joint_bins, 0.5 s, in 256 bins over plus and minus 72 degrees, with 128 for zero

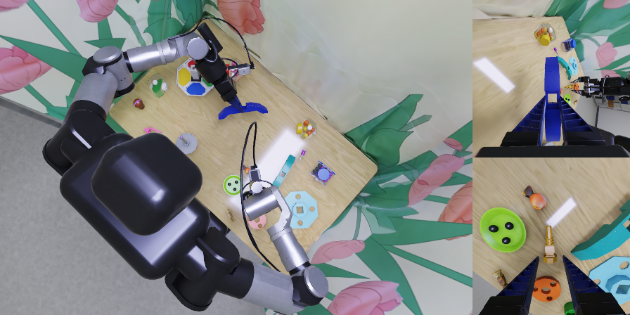R joints -32 -65 63 -127 -44 70 -71, 217 -215 20, 8 11 -99, 79 -61 0, 51. L joints -47 45 -38 -75 107 66 103, 408 48 151, 0 -80 -60, -46 -54 71, 28. Camera 157 -153 1235, 9 8 -99, 68 -73 0

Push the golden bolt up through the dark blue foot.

128 128 128 129 126 127 126 23 128 128 128 128 128 128 128 0
